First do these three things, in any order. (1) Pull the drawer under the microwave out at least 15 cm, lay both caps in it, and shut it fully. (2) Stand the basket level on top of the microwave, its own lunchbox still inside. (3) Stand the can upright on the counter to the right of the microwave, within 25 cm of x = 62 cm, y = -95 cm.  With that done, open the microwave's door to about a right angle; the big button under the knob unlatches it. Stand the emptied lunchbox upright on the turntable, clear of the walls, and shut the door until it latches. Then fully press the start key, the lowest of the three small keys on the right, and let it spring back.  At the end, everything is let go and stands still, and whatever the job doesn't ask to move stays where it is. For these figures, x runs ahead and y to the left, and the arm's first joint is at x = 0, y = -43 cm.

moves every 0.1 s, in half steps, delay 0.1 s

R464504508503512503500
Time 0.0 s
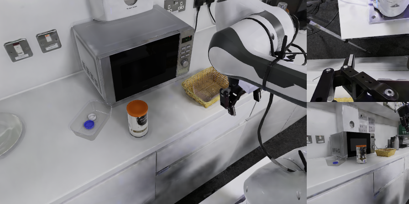C546 R574636370532594487414524456088e608574274

R431506517507524506500
R376510531512540508500
R340510543515552511500
R318510552513560512500
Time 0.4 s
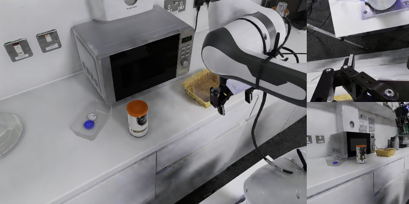C546 R563637372527596488408522467088e605572277

R312510557513564512500
R311510561512566513500
R309510562512566514500
R309508562512566514500
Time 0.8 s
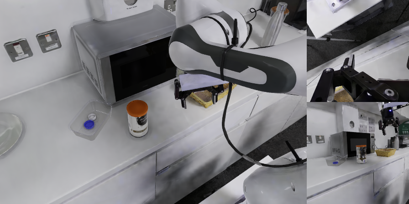C546 R536640378517598490401517498088e596566287

R307508561514568514500
R308508558514566514500
R310508558513564516500
R335506550510556515500
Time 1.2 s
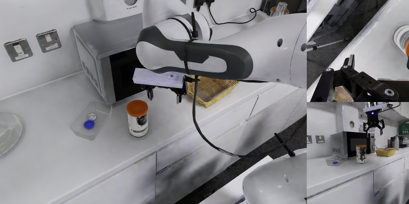C546 R509642385508600496405508531088e586562299

R360504544505548513500
R410500534504532509500
R450496527502518504500
R479494522501510502500
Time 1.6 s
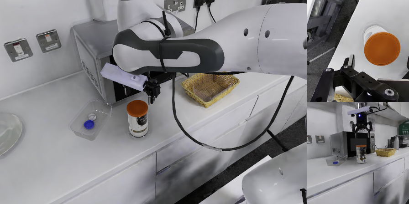C546 R490644389501600499414501551088e579560310

R490492517503506501500
R494490513
R494492511
R495494509
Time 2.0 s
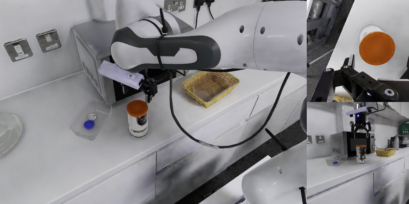C546 R489644390500600499415501553088e578560312

R496498506
R498500505
hold
hold
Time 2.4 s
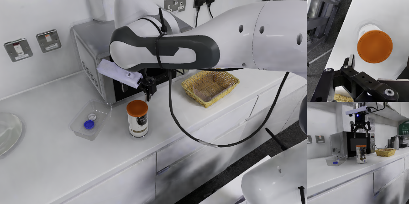C546 R488643391500600500416500554088e578561312

hold
hold
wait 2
R501528497
R501556497
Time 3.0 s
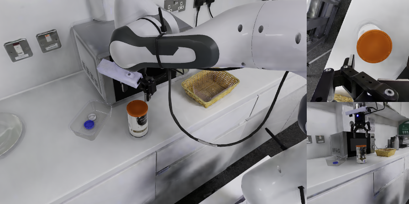C546 R488643392500600500416500554088e577561313

R504588498
R507608497
R509610496
R509602494
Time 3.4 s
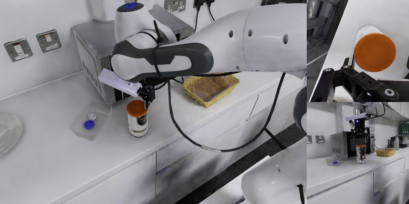C546 R487654392500600500415500553088e576561315

R509568494
R510546494
R509522494499502498460
R509508494502502499460
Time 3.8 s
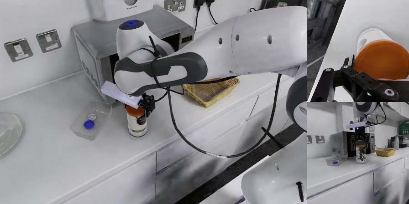C546 R487664392500600499415500553088e575561318

R507504495502500499460
R509504494502500499460
R509504494502500499460
R509504494502500499460
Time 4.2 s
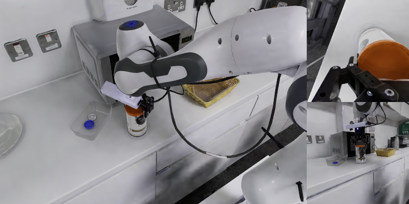C546 R487664392500600499416500554075e575561319

R509504494
R509504494
R509504494
R507506495
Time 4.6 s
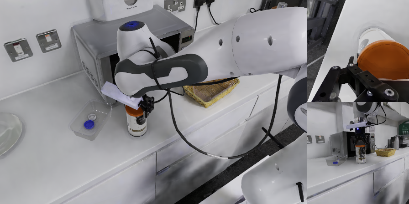C546 R487664392500600500416500554075e575561318

R505480496
R503456497
R501456497
R498458501
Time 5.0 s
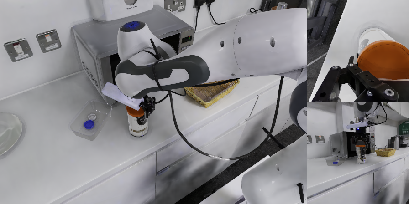C546 R489663391500600501416500554075e576561316

R496464502
R494470502
R493472503
R493474503
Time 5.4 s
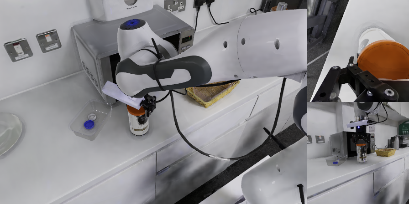C546 R489662391501600502416500554075e576561315

R490476502
R491482499
R493492499
R495498498
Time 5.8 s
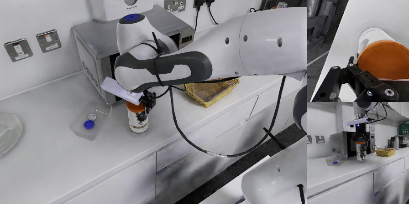C546 R489658392501600501416500554075e576561315

R497504499
R497504499
R498504501
R498504501
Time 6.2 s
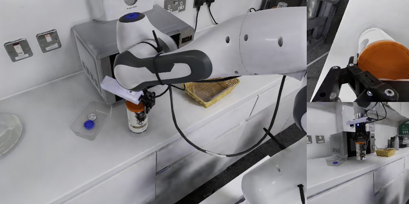C546 R488658391500600500416500554075e576561315

R498504501
R498504501
R498504501
hold
hold
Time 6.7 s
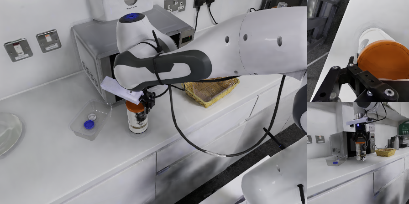C546 R488658391500600500416500554075e576561315

hold
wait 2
R525498520500502500490
R553498539500506500490
R593500566500508500490
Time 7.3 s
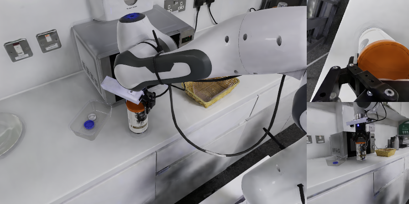C546 R489658392500600499416501554075e576561316

R626502583500510500490
R650502593502512499490
R659500593502514499490
R660496591504514498490
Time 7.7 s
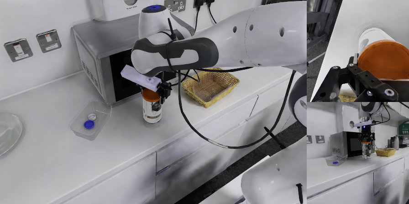C546 R505659406500600498419501558075e578560317

R658496587504514498490
R658496587505512496490
R659498589505512496490
R657500590504512494490
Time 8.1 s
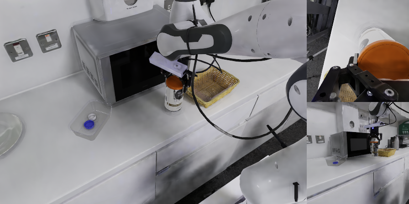C546 R528658421498600498423500564075e581560319

R654502593502512495490
R651502601502510495490
R649502608502510495490
R649504612502510495490
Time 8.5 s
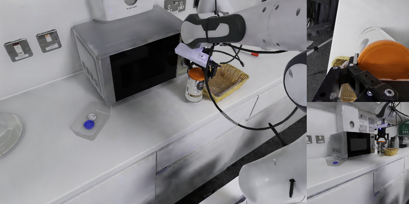C546 R551658434498600499428500569075e583560323

R650504614500512496490
R648504615500512496490
R648502615500512496490
R649502612500510496490
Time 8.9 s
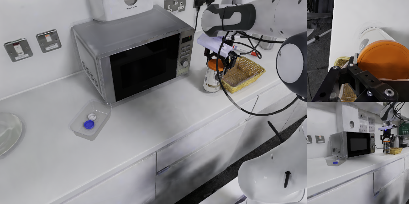C546 R573658450498600500433499574075e586562334

R649500612498510494490
R651500612498510494490
R650498614496512495490
R650500614496512495490
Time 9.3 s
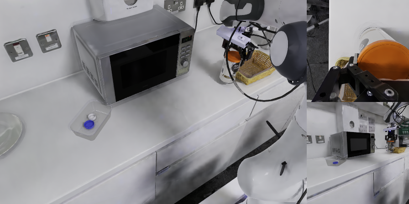C546 R594659465498600501438498578075e589566347

R651500616497512497490
R648500615497510497490
R643500615497510499490
R618512599497510499490
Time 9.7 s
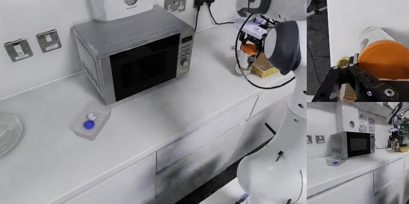C546 R617659480500600500443500582075e594574362

R595526585498508501490
R556536559
R530538537
R515522522
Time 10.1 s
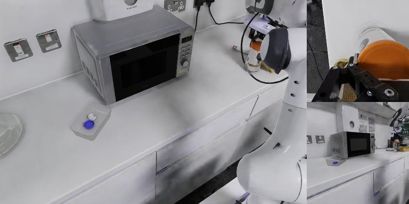C546 R630662490501600499446501584075e599584373

R509506511
R508502503
R507502501
R507502501501502502514
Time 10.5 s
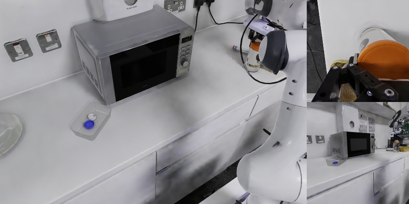C546 R630665492501600499446501584075e600587376

R506502500501502502513
R506502500501502502513
R504502500501500502507
hold
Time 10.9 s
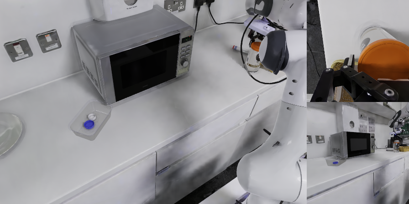C546 R631665492500600499446501584088e600587376

hold
R496498502
R496498502
hold
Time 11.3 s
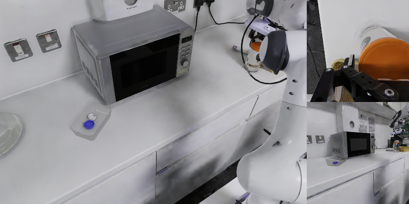C546 R631665492500600500446500584088e601587376

hold
hold
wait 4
R500474500
R500448500
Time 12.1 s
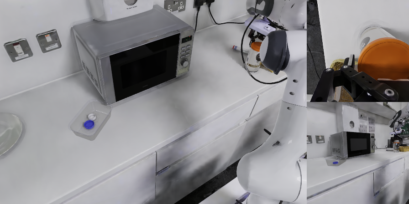C546 R631665492500600500446500584088e601587376

R501424497
R500408496
R504410462506502504500
R506418431512502508500
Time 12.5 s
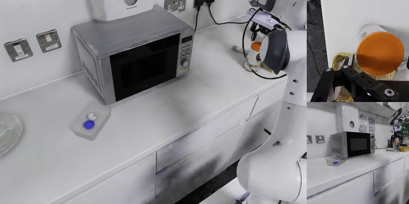C546 R632655493500600501446499584088e601586375

R508448387519500516500
R504474386519500514500
R503498352525500518500
R499514326530500520500
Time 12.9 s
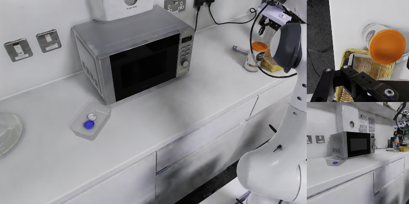C546 R635646485494599510446488583088e601576363

R497520301535502523500
R497532279538502525500
R490550267542502528500
R476594281544504530500
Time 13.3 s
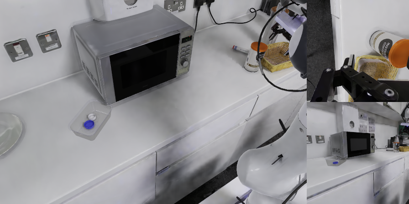C546 R638645466482594528448466578088e598565341

R464624305547504531500
R452648353548504528500
R446660393545504527500
R443668428542504524500
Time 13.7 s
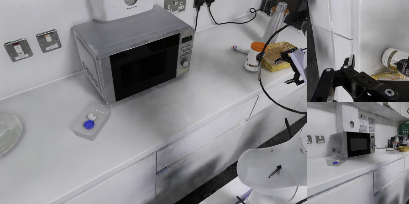C546 R636659444467582548456442568088e594560323

R446672451539504523500
R453676463539504521500
R458680470537502522500
R462674481537502522500
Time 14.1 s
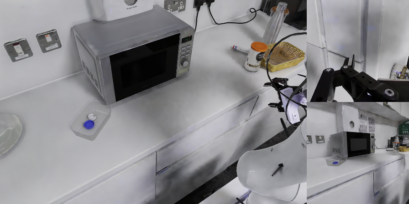C546 R625685435456559568468419550088e599562331

R464670491537502522500
R468638511532502520500
R473608530529502518500
R487568531518500512500
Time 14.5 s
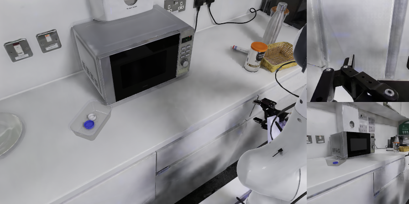C546 R618704434451540577478408534088e607571353

R494540522509500507500
R502518510
R505502502
R505498496
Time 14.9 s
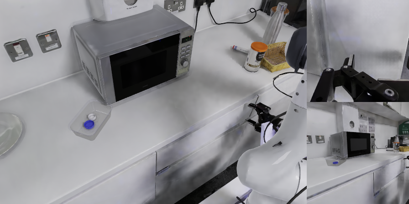C546 R616713439449531580482405526088e611580366

R503498492
R501500491
R499500492
R497500493
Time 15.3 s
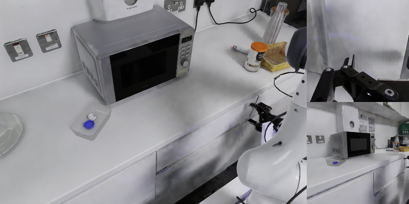C546 R617713439449531580483405526088e612580365

R495498493
R496498495
R497498499
hold
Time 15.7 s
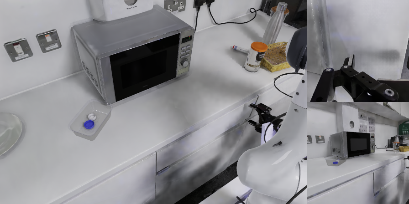C546 R616713438449531580483405526088e612580365

R500496500
R500496500
hold
hold
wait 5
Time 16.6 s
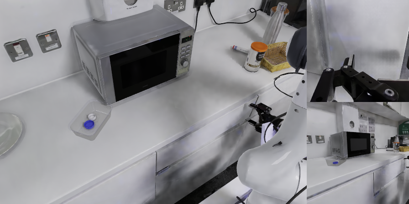C546 R616712438449531580483405526088e612580365

R495502509
R490502517
R485504526
R480506532
R479508534
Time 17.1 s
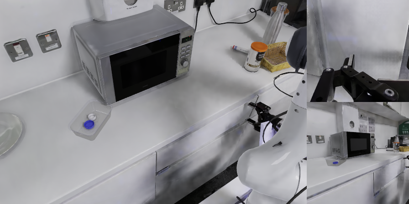C546 R615712440450530581484405525088e611580365

R481510538
R481512538495496498500
R482514540495496498500
R479512543
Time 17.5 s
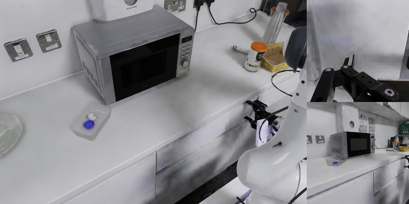C546 R613712443450530581484405525088e610580366

R475510549
R478520546
R483530537
R497542519
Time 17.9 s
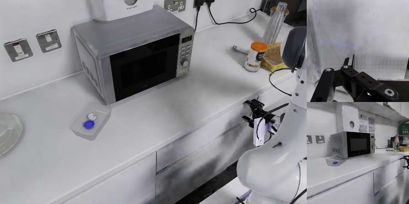C546 R611713445450531581483405527087e609581367

R509554501
R514550492
R519550484
R525550477496498495500
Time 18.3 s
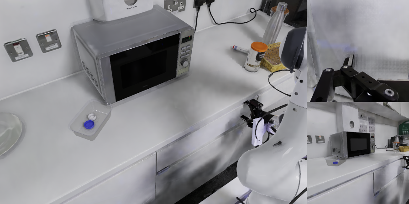C546 R610714446449529581485404525088e610582368

R528550469496498495500
R534550460493498494500
R540550454491498493500
R543550446488498492500
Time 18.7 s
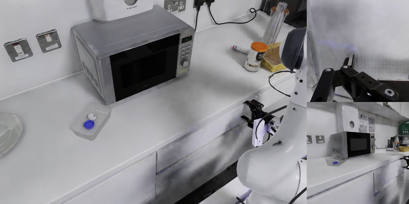C546 R611714445449528581485404524088e610583369

R545550441485500491500
R549550435480500487500
R554548431474500483500
R557548423464500476500
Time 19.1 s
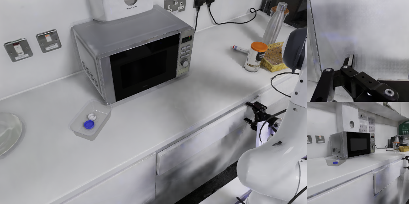C546 R613714441448530580484404525088e611581367

R559546418455502473500
R564544412449502469500
R565542409443502467500
R568540401443502465500
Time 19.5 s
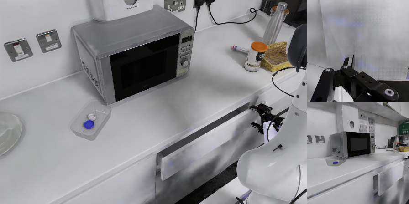C546 R618713434452545575475411538088e608575360

R572538395442502463500
R574536390443502465500
R577534387445502464500
R576530385448502467500
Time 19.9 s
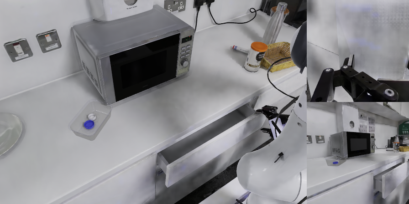C546 R624713425458564564465423554088e603569350

R576528385449502469500
R572524391454502471500
R566520398459502473500
R558516410465502477500
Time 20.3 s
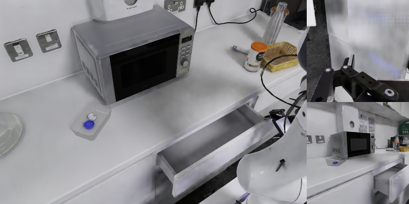C546 R633711412468581549456442568088e601564339

R551512419471500482500
R536512440480500487500
R527514459485500491500
R517516474489500494500
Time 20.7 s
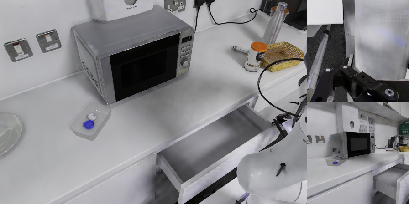C546 R638711404474588541453452574088e600562334

R511516480491498495500
R510516483491498495500
R510516483491498495500
R510516483491498495500
